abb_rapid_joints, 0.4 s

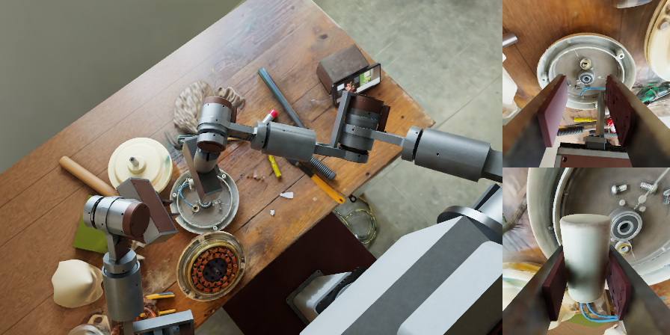R joints 157 -112 -129 -40 33 91 152, 514 89 75, 11 21 -97, -94 33 -3, 27. L joints -121 -91 123 -101 -38 115 -132, 484 186 134, -5 -34 -94, 99 -16 1, 31. Camera 206 153 1206, 21 -18 -96, -65 -76 0
T_ROB_R: MoveAbsJ [156.8,-111.6,-128.6,-39.6,32.8,90.6,151.8], vmax, fine, tool0;
T_ROB_R: g_MoveTo 26.9;
T_ROB_L: MoveAbsJ [-121.2,-91.5,122.8,-101.5,-37.6,115.0,-131.6], vmax, fine, tool0;
T_ROB_L: g_MoveTo 30.8;

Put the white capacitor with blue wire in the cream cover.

T_ROB_R: MoveAbsJ [155.8,-112.0,-129.0,-37.0,32.5,87.5,151.1], vmax, fine, tool0;
T_ROB_R: g_MoveTo 0.0;
T_ROB_L: MoveAbsJ [-120.9,-91.6,123.2,-101.3,-37.4,114.9,-131.6], vmax, fine, tool0;
T_ROB_L: g_MoveTo 30.0;
